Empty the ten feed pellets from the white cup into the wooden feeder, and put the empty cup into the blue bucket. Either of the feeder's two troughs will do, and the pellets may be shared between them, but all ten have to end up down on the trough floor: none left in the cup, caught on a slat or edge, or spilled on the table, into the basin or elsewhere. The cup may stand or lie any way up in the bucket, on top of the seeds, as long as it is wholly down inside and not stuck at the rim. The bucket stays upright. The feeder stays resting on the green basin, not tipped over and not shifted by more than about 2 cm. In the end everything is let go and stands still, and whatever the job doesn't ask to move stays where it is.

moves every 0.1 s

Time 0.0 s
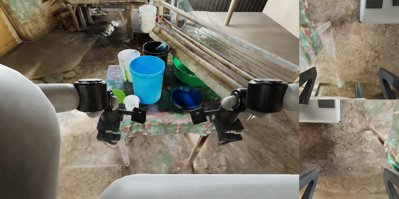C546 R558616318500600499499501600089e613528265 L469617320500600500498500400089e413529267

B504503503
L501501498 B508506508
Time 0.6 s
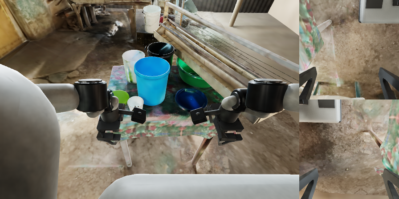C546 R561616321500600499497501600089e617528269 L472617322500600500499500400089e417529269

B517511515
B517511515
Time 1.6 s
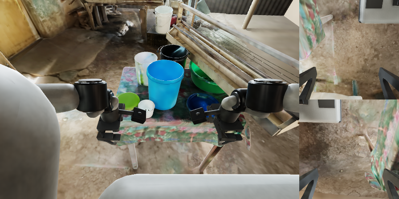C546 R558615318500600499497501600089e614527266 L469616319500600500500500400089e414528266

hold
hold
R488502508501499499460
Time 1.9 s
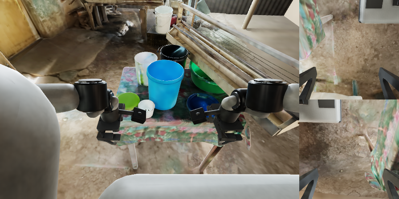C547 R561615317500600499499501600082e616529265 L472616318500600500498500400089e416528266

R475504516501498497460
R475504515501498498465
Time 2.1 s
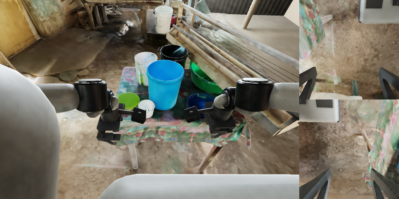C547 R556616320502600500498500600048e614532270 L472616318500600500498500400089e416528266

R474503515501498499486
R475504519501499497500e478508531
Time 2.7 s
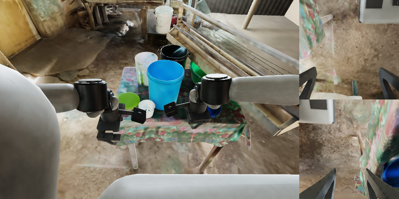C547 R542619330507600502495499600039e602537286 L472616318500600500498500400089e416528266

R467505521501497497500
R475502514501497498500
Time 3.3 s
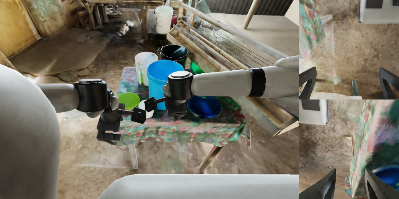C547 R527622340512599504491497599039e585541297 L472616318500600500498500400089e416528266

R476503514501498498500
R475504518501499497500
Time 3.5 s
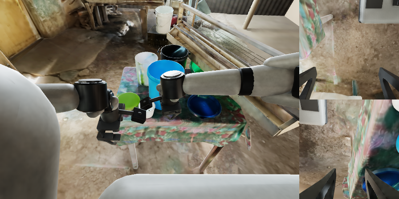C547 R523623343514599505491496600039e580542300 L472616318500600500498500400089e416528266

R468504521502498497500
R472502512501496498500
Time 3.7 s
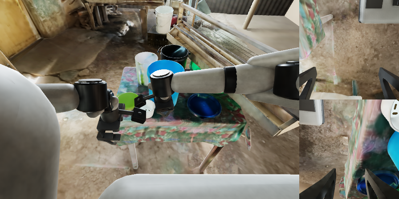C547 R517623347516599506489495599039e573543302 L472616318500600500498500400089e416528266

R474504513501497498500
R474506517501498497500
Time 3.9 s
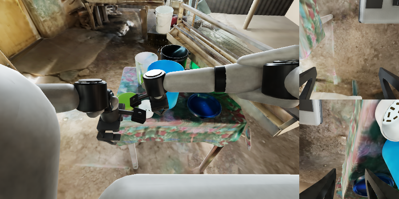C547 R514624350518598507489495599039e568543303 L472616318500600500498500400089e416528266

R469506519501497497500
R471504510500497499500
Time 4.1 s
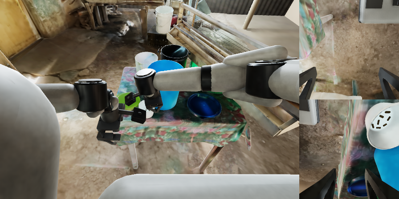C547 R508625354520598509487494599039e561544304 L472616318500600500498500400089e417528266

R479507508500498499500
R486510509
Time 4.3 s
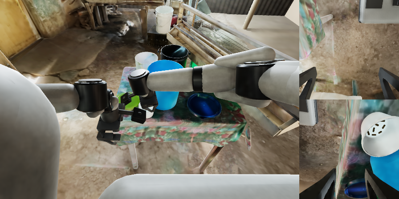C547 R505627356521597509486494599039e556545305 L472616318500600500498500400089e417528266

R489511508500499499500
R488509505
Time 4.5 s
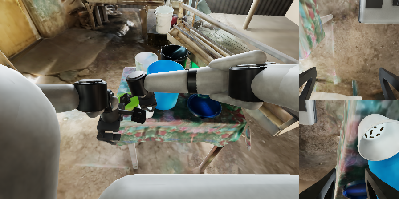C547 R504629358521597509485494599039e553547304 L472616318500600500498500400089e417528266

R489506504500498500500
R492505505
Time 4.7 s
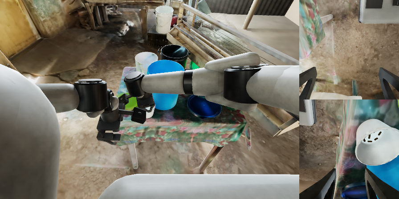C547 R502630358522597510484494599039e551548304 L472616318500600500498500400089e417528266

R494504504
R494503503500500499500
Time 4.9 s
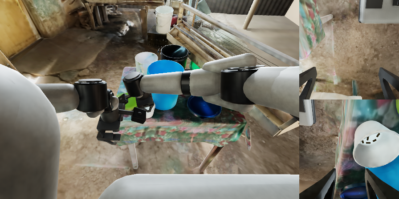C547 R501631359522597510484494599039e550548304 L472616318500600500498500400089e417528266

R494503503
R494503502
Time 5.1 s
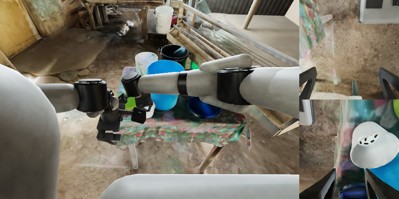C547 R500631360523597510484493599039e548548304 L472616318500600500498500400089e417528266

R494504501
R496503502
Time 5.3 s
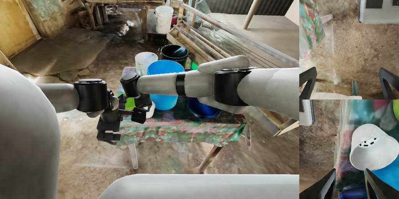C547 R500632361523597510484494599039e547549304 L472616318500600500498500400089e417528266

R497501501
hold
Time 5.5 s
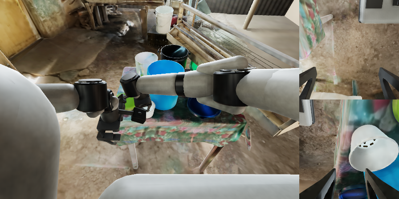C547 R499632361523597510484494599039e546549304 L472616318500600500498500400089e417528266

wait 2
R501509502500499500500
R503518503
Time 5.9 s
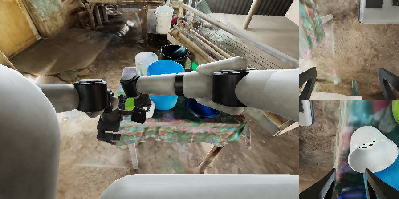C547 R499634361523597510483494598039e546550304 L472616318500600500498500400089e417528266

R506525504
R505524504
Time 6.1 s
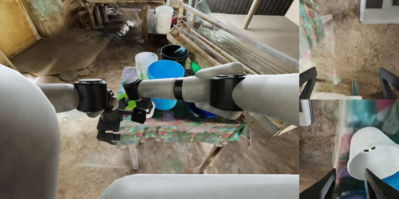C547 R501639362523597510484494598039e545553303 L472616318500600500498500400089e417528266

R502518503
R500513502
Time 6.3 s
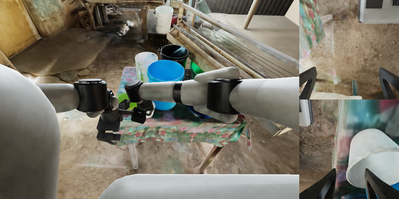C547 R502642363523597509484494598039e544555303 L472616318500600500498500400089e417528266

R499508502501499501500
R499505502
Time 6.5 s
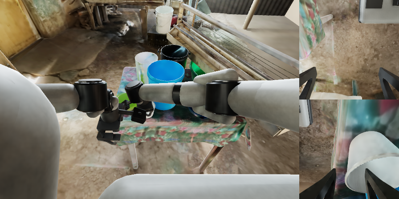C547 R501644363522597510483494598039e544556302 L472616318500600500498500400089e417528266

R500502501501499500460
R501501501501500500460
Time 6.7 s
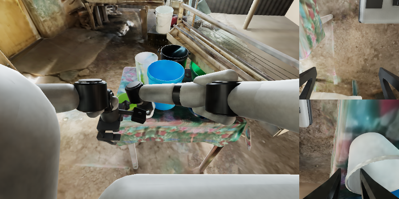C547 R501644363522597510483494598015e544556302 L472616318500600500498500400089e417528266

R500500501501500500475
R501500501500500500495
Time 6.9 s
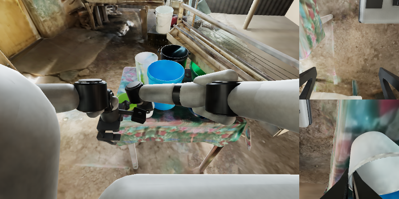C547 R501644363522597511483493598005e544556302 L472616318500600500498500400089e417528266

hold
hold
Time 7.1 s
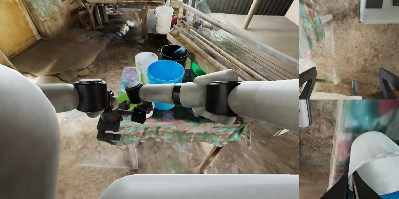C547 R501644363522597511483493598004e544556302 L472616318500600500498500400089e417528266

hold
R497486497500501500496
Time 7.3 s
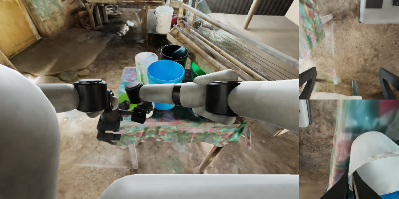C547 R501644363522597510483493598004e544555302 L472616318500600500498500400089e417528266

R494473494500502500496
R491453492501509501496
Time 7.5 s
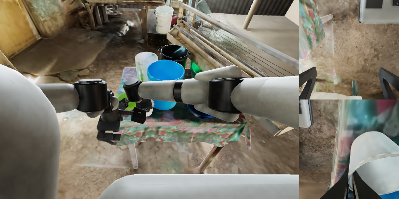C547 R500638361522597510486493599004e545553303 L472616318500600500498500400089e417528266

R492443492502515502496
R492438492502518503496
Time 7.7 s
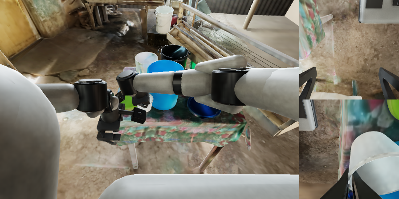C547 R498626359522597508497492600004e545547304 L472616318500600500498500400089e417528266

R493438492502519503496
R493438492502520503496
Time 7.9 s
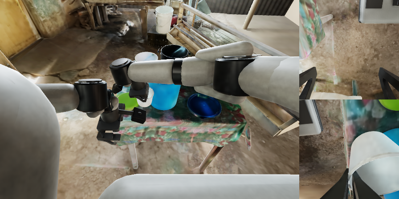C547 R498615358521598506512491599004e544541304 L472616318500600500498500400089e417528266

R492438491502520503496
R495442493503519505496
